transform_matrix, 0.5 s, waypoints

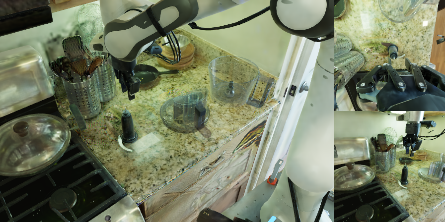R 541 180 213, 4 -4 -100, -100 5 -4, 43. Camera -137 531 797, 60 -45 -66, -60 -80 0
matrix: -0.052 -0.998 0.037 0.541 -0.998 0.050 -0.039 0.180 0.037 -0.039 -0.999 0.213; gripper: 0.043

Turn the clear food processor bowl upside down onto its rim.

matrix: 0.003 -0.991 0.137 0.444 -0.864 -0.072 -0.499 -0.028 0.504 -0.117 -0.856 0.219; gripper: 0.042
